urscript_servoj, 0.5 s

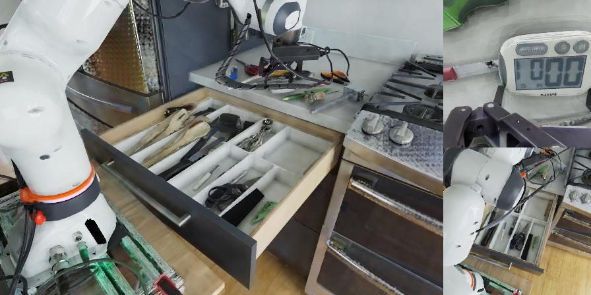R joints -16 44 22 -83 -8 132 -48, 755 43 12, 12 15 -98, -78 63 -1, 88. Camera -63 -514 412, 56 59 -57, 72 -70 -2
servoj([-0.2783, 0.7596, 0.3880, -1.4467, -0.1442, 2.3089, -0.8340])
rq_move(0)

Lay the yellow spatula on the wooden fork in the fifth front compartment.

servoj([-0.2348, 0.6789, 0.3814, -1.3778, -0.1336, 2.1482, -0.6795])
